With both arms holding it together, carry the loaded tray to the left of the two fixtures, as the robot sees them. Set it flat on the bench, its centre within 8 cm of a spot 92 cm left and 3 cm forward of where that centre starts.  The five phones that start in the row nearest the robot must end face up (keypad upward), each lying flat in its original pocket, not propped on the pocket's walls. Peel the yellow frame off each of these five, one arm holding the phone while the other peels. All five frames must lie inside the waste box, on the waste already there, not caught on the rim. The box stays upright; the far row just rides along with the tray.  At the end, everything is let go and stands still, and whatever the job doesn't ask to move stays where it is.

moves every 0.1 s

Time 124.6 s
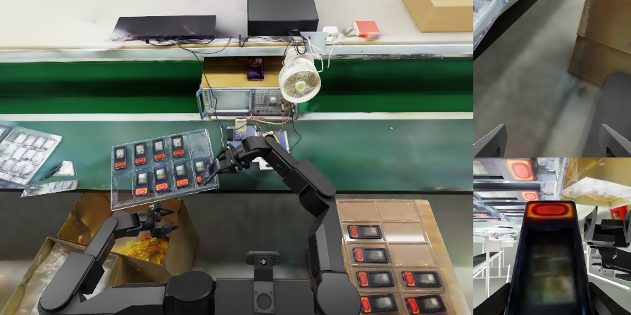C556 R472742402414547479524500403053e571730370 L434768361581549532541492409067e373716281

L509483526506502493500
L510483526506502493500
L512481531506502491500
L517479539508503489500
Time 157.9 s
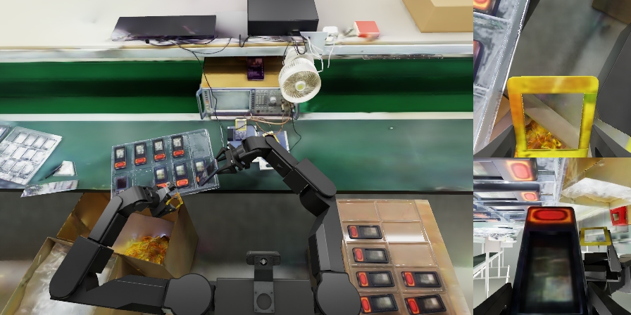C556 R472742402415547479524500403053e571729370 L431757369546585526547502412053e372719289

L490518477496498505500
L486521473496498507500
L481524468496497508500
L488518476496498505500
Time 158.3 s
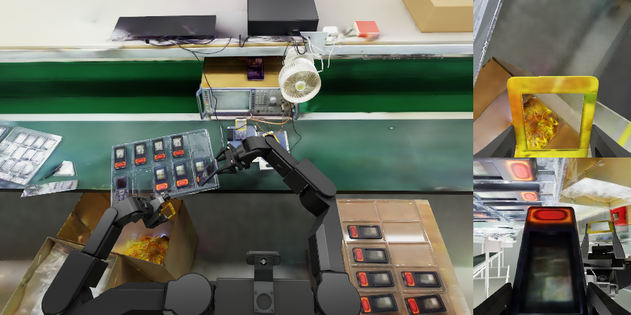C556 R472742402415547479524500403053e571729370 L422763361537589526552503415053e372718279

L490519478496499505500
L486522476496498507500
L481526470494496507500
L488519478496498505500
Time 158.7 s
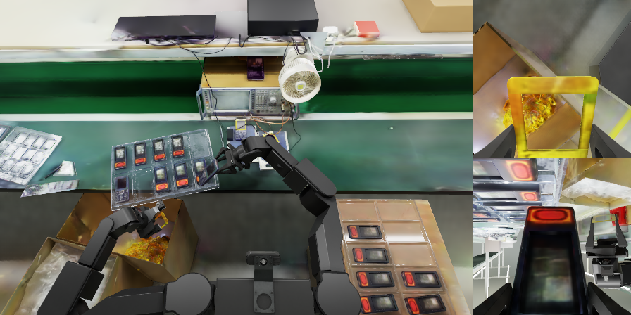C556 R472742402415547479524500403053e571729370 L415769353528593525557505418053e373716271

L490521482496499505500
L486527482496498506500
L482531477494497506500e504487490
L488523482495498504500e503489494
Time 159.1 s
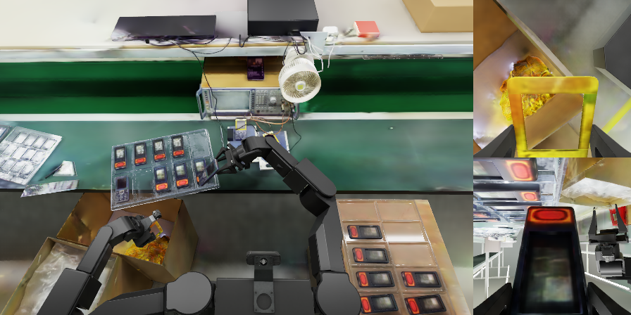C556 R472742402415547479524500403053e571729370 L408779347520596521560505420053e374714267

L488523489496498505500
L485525496499498506500
L483533491496497505500
L486525492496497504500
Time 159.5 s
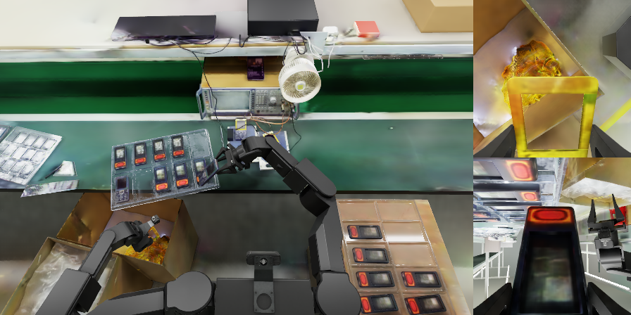C556 R472742402415547479524500403053e571729370 L402787346513597521563509423053e374713268

L486527496496497504500
L485532502497498504500
L484540501495498504500
L492530504496499502500
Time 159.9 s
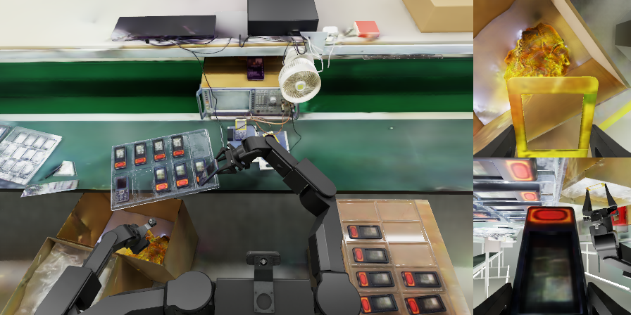C556 R472742402415547479524500403053e571729370 L395796347506598521566512426053e373713271

L495529506496500501500
L492532511498499502500
L491540513496499503500
L495530508496501502500
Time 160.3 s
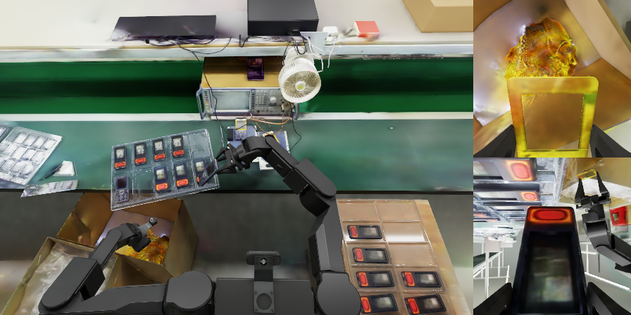C556 R472742402415547479524500403053e571729370 L392808352504598519568511427053e372717282

L494529509497501502500
L492532513498500503500
L493539515497500502500
L497530510497501501500
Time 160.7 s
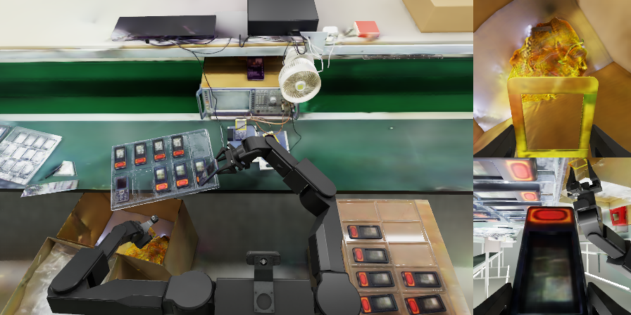C556 R472742402415547479524500403053e571729370 L389818358502598518568512428053e373722292

L494529509497500502500
L493533513498500503500
L494540515497500503500
L498531509497501501500
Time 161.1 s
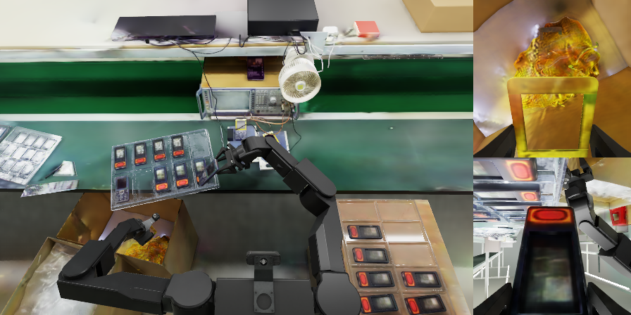C556 R472742402415547479524500403053e571729370 L386828365499598518569513429053e374727302

L494531507497500502500
L492535510497500503500e506525522
L495542512497501503500e509531527
L501530512
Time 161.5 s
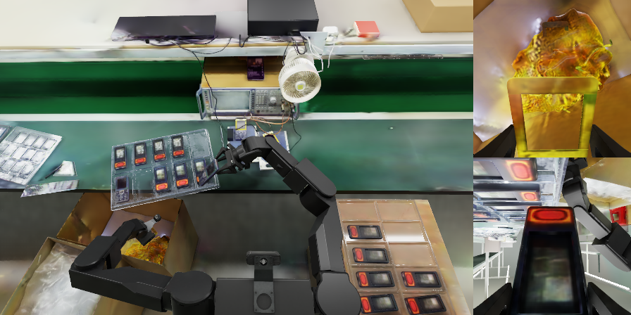C556 R472742402415547479524500403053e571729370 L383839367497599515570513429053e376734309

L497526513499500501500
L495532514499499502500
L497540514
L502533506
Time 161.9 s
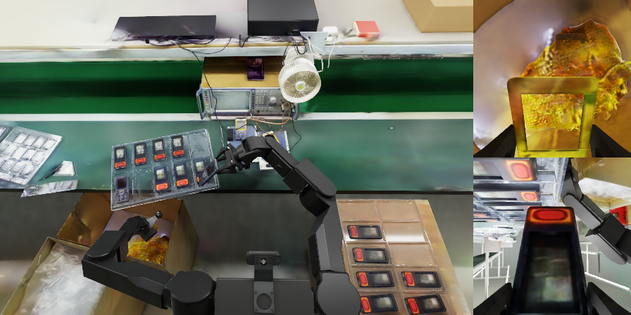C556 R472742402415547479524500403053e571729370 L382849376496599517571515431053e381743318

L498533501497500502500
L498539502498500502500
L499547501497500503500
L504537499496501502500
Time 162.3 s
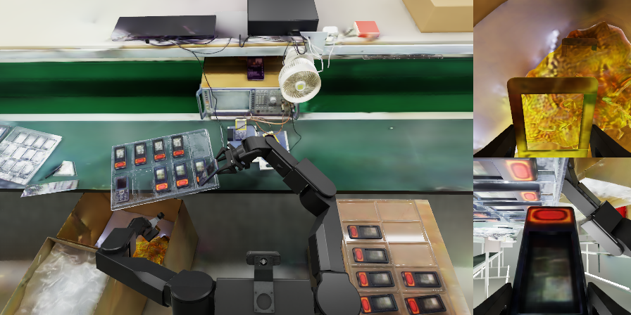C556 R472742402415547479524500403053e571729370 L381861379494599516572515432053e387752326

L503534496497501502500
L501538496
L503545491497501502500
L508538491496502501500e520532508
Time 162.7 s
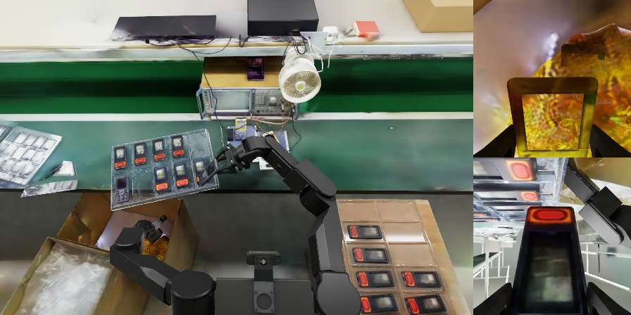C556 R472742402415547479524500403053e571729370 L381873379492599515571516431053e394761331

L506530492497501501500e517527505
L503526496
L505524496
L508523494
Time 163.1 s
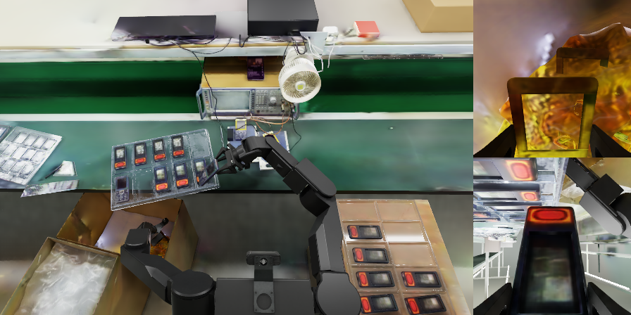C556 R472742402415547479524500403053e571729370 L381881379492598515572517433053e399768333

L508521492
L505518491
L505516491
L506516492498502501500
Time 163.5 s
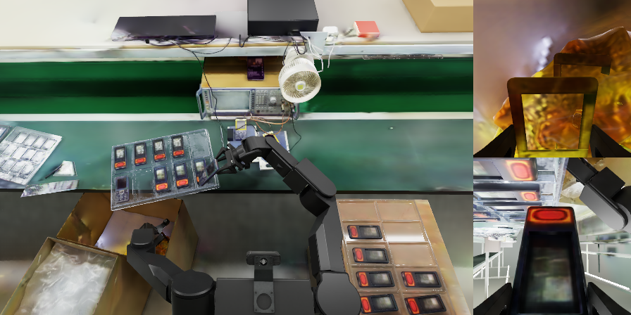C556 R472742402415547479524500403053e571729370 L381884379491598516572517433053e404772335

L507517491497502501500
L508518491497502500500
L507515491
L505512491
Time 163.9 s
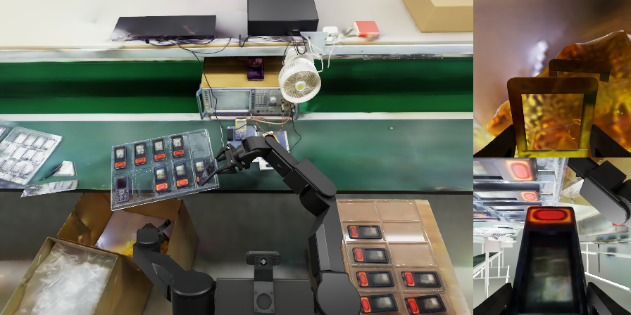C556 R472742402415547479524500403053e571729370 L382887379491598516572517433053e407775337

L504509491
L506509491
L509510491
L510510491498502499500
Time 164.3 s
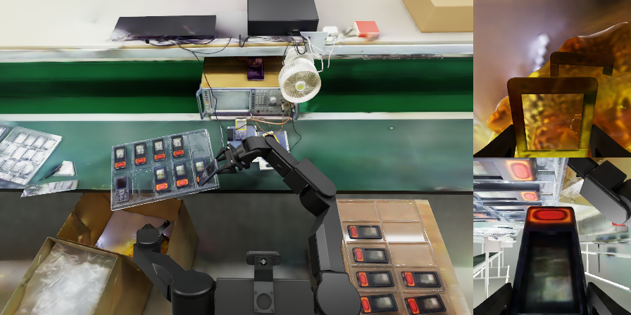C556 R472742402415547479524500403053e571729370 L381887378491598515572517433053e408775337

L509508494
L507504498
L504501500
L502501500
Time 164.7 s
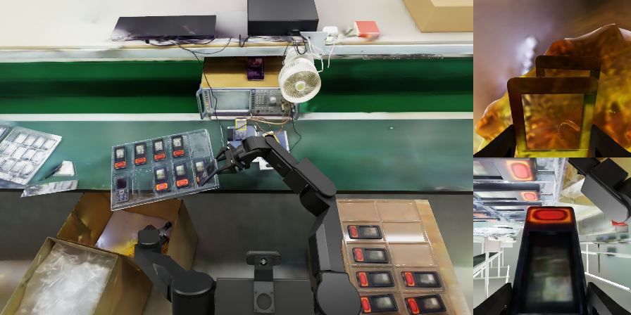C556 R472742402415547479524500403053e571729370 L383889377491599514571516432053e408776336

hold
hold
hold
L500500500500500501516
L500500500500500501516
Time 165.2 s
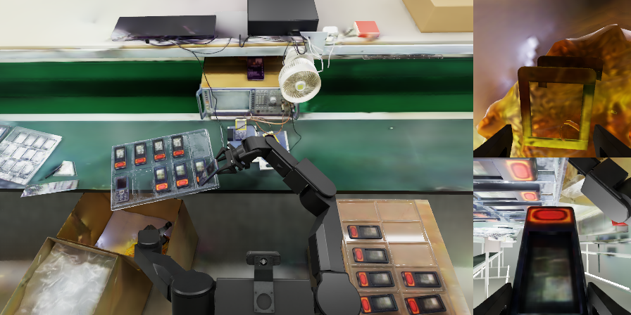C556 R472742402415547479524500403053e571729370 L383889378491599514571517432063e408776336

L501500499500500499510
hold
L497499499
L497499500
L497477501501501498500
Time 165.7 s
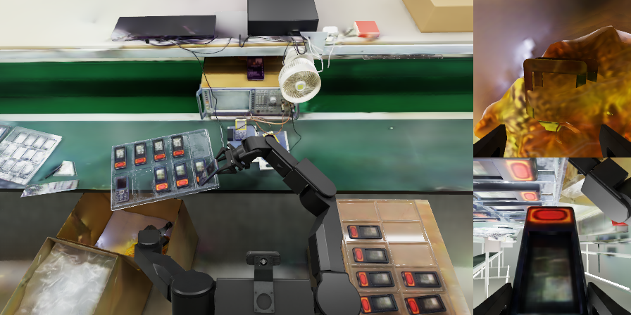C556 R472742402415547479524500403053e571729370 L384889376491599513571515431068e406774335

L494453502502502495500
L492435506505503492500
L493429518508501492500
L515435514507503489500
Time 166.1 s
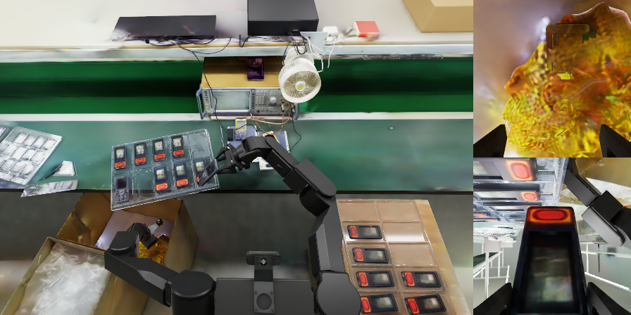C556 R472742402415547479524500403053e571729370 L378868374498599515570512429068e388757325

L521440505506504489500
L526440499507505489500e472461461
L520437495508504490500e475461457
L523439491508504489500
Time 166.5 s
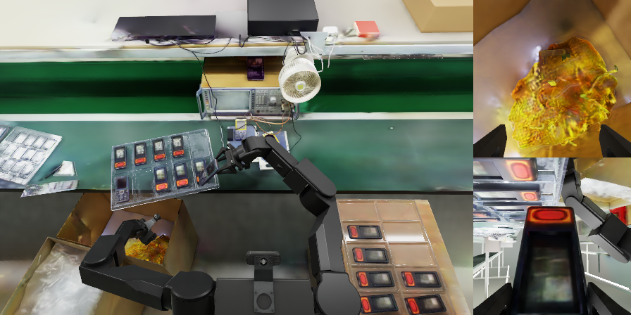C556 R472742402415547479524500403053e571729370 L385845372512597522567509426068e378741311

L526446482505504490500
L529446483506504490500
L529445484506505490500
L529444483506505490500
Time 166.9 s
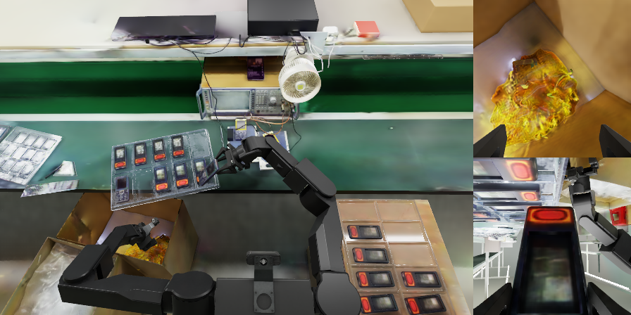C556 R472742402415547479524500403053e571729370 L394828360525594524564502423068e373728297

L528443486508504490500
L529442485508504491500
L529443484507504491500
L530443486508505490500
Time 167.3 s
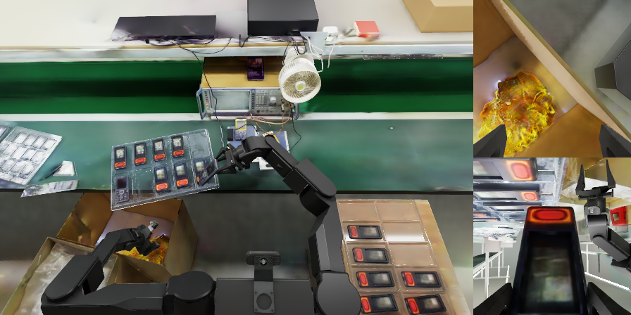C556 R472742402415547479524500403053e571729370 L404809352539588528560499420068e373716283

L529443488508505490500
L530442493508505489500
L531441499510505488500
L532444509511506487500e504487487
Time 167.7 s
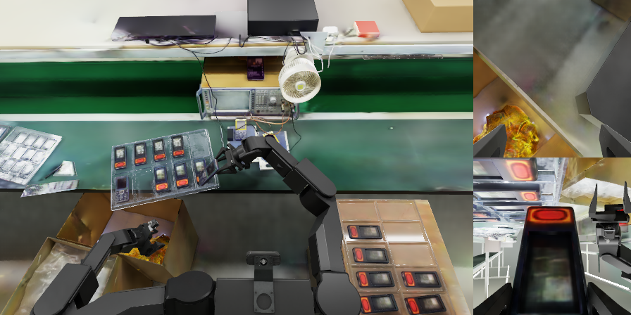C556 R472742402415547479524500403053e571729370 L416788348556577532554496416068e374709274

L532446514510507486500e502494495
L530454521509507485500
L530458529510507485500
L526465536510506486500
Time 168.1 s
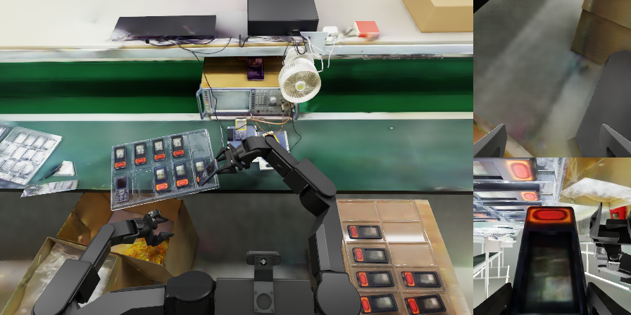C556 R472742402415547479524500403053e571729370 L429771354574559532544493411068e374711276

L517471538509504489500
L512474536508503490500
L507480526507501493500
L507481527506501493500
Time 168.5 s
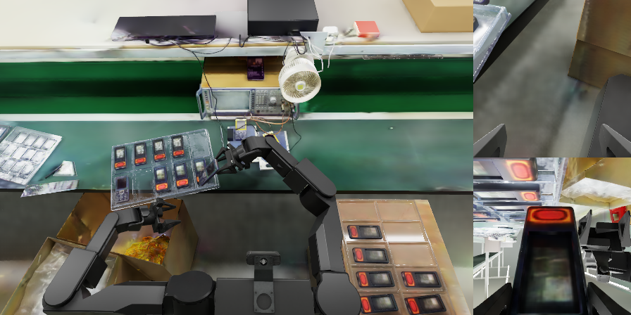C556 R472742402415547479524500403053e571729370 L435766364582548531538493408068e372719285

L510479531506502491500
L514475540509503489500
L508481527506502493500
L505481528506500493500
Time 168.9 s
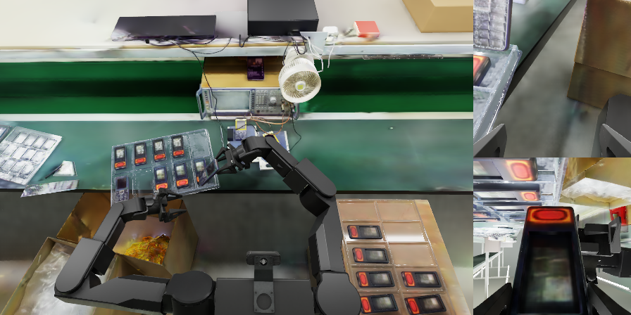C556 R472742402415547479524500403053e571729370 L441761373588537529533494406068e373726295

L508477532507502491500
L514475539508503489500
L509480528506501492500
L506481526505501493500
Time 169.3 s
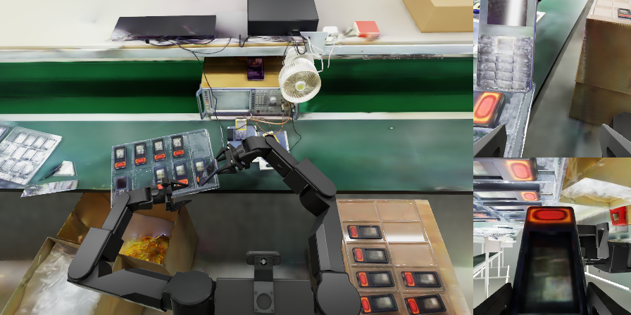C556 R472742402415547479524500403053e571729370 L446757383593526526528495404068e375733305

L508477530506502491500
L515474540508502488500e513524537
L510481526506501492500e510518524
L510486521504499495500
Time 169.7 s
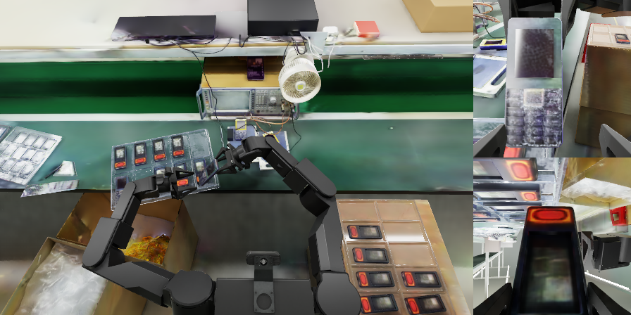C556 R472742402415547479524500403053e571729370 L452750393596514524524499403068e379739316

L513494517502499497500
L518492518502500495500
L514491512502501497500
L508493510
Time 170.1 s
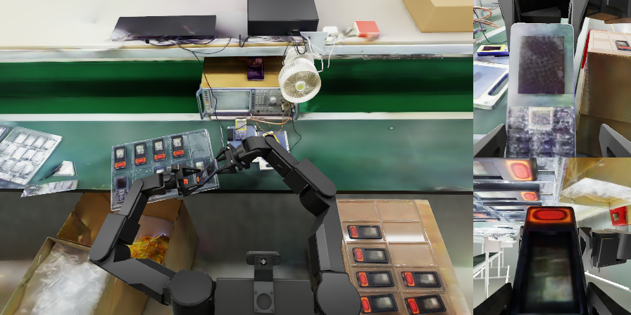C556 R472742402415547479524500403053e571729370 L458751397597510523523498403068e382742321

L507492510
L511492507
L511493505
L510492503
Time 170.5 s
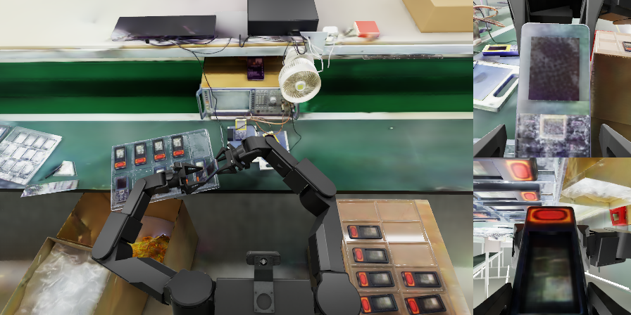C556 R472742402415547479524500403053e571729370 L461751399596510525525497403068e383743322

L511492502503501499500
L512491501503502499500
L511491502
L509491502
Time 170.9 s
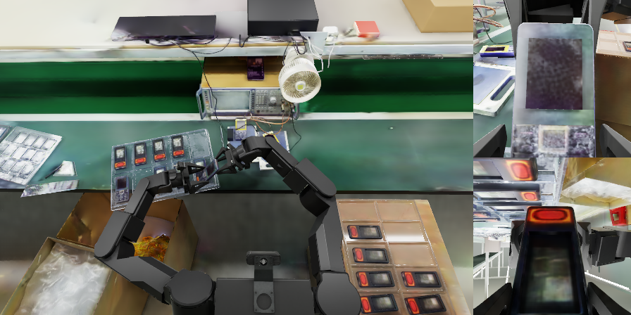C556 R472742402415547479524500403053e571729370 L464752400596510524525498403068e384744324

L506490501
L504490500
L503490500
L503490500
L503490500
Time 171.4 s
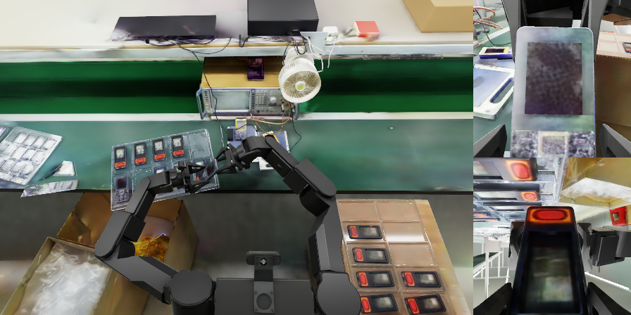C556 R472742402415547479524500403053e571729370 L464751400597510524524498403068e384744324

L503492500
L502495500
L500497500
L500497501
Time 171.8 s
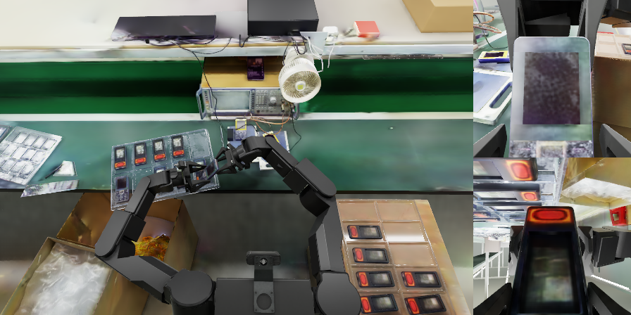C556 R472742402415547479524500403053e571729370 L465750400597509524524499403068e384744325

hold
hold
hold
hold
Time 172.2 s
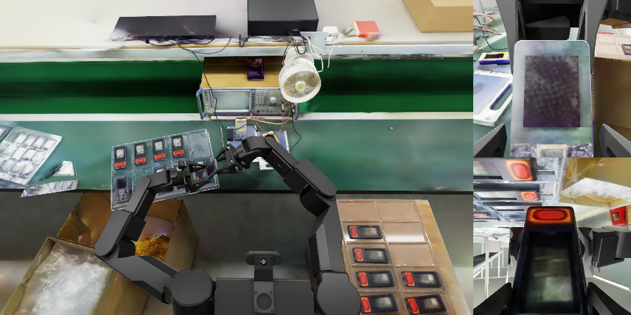C556 R472742402415547479524500403053e571729370 L465749400597509523524500403068e384744325

L499501500500499500475
L499501500500499500475
L500502499500500501487
L500502499500500501490
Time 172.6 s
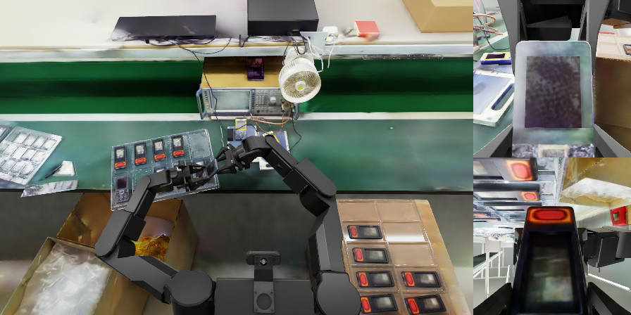C556 R472742402415547479524500403053e571729370 L465749400597509524524500403053e384744325

L499501499500500500490
L499501499500500500490
R499500500500500500518
R499500500500500500518
R499500500500500500513
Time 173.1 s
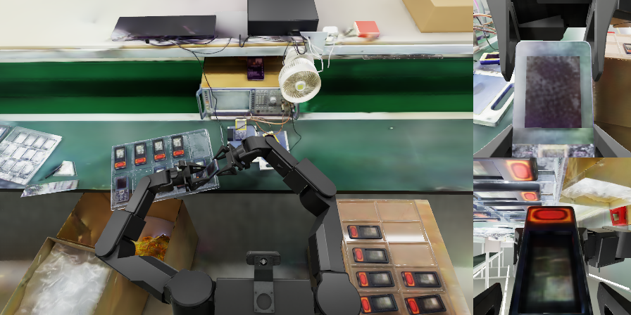C556 R472742402415547479524500403069e571729370 L465749400597509524524500403053e384744325

hold
hold
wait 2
L487493498498497501490
L474486496496495502490
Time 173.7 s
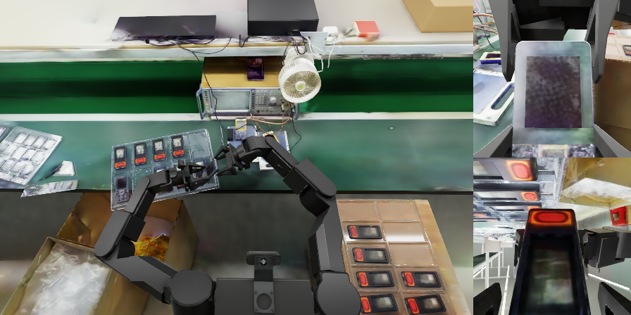C556 R472742402415547479524500403069e571729370 L463748400596510525525498403053e383743323

L469486495497494503490
L470494499496489504490
L475504499492486505490
L475509494490486506490
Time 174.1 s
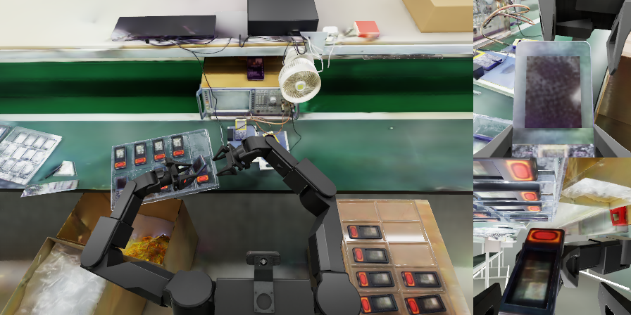C556 R472742402415547479524500403069e571729370 L451745401589518541543493410053e378736313

L475509494490485506490
R500500500481511494500 L477510494490485506490
R500500500461521489500 L477509494490486506490
R505507493460520486500 L477509494490486505490
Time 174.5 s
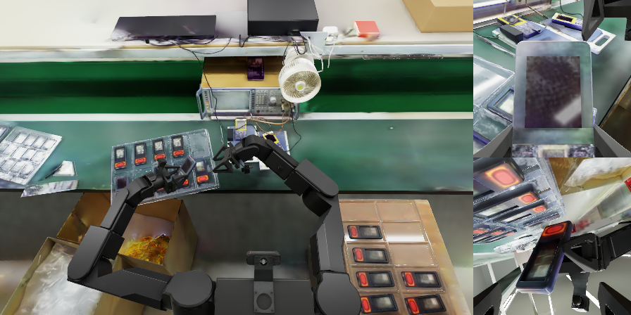C556 R471741404414546480500461408069e573728370 L440748401575532558564486425053e374730303

R505504493459521488500 L476509495490485505490
R503503492459520488500 L476509495490486505490
R501501493459521488500 L477508495490486505490
R502498495460521489500 L476506497491485505490
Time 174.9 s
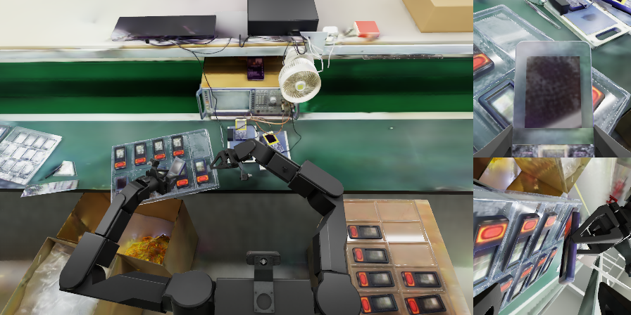C556 R471743403415548478464417459069e577727369 L428752401557547568581482444053e373726297

R502495496460522490500 L476503496492485505490
R501494498459523489500 L476504496491485505490
R498494498459522490500 L476504496491486505490
R493494499459522491500 L477504497491486505490
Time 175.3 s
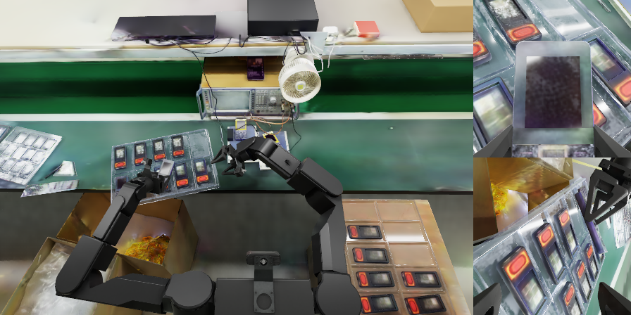C556 R473743402415549479447421531069e575726369 L418754401537560571593482467053e373724294

R494495500457523490500 L475504498491484506490
R495496503456524491500 L475504498492485506490
R495501504454525492500 L477504499492486505490
R496506505451526493500e506486500 L476505500492485506490
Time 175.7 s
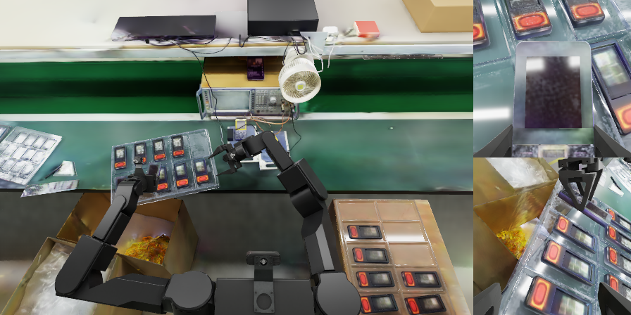C556 R469736399412542477459459581069e567733370 L405756400512572568599488494054e373724294

R506519510447529481500e521469499 L478505501492486505490
R515521512463522480500e521474499 L482507502491487505490e502509516
R517522507481511485500e516486499 L480507503492486505490e502510517
R507516499498501494500 L488505505496491501490
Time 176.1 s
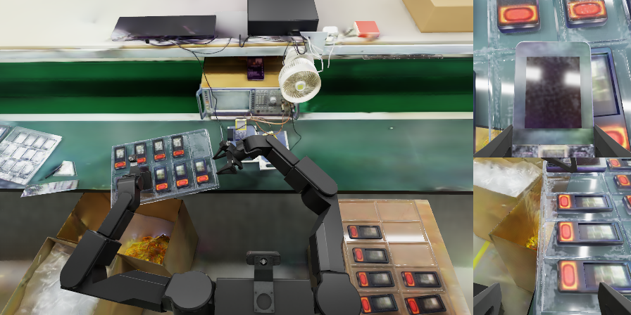C556 R472741403414547480477500597069e571726370 L397757400495579561599497512054e373726298

R500503496 L491512503497495500490
R499501497 L491515502498496501490
R500501497 L492519501497496501490
L494519501497497501490
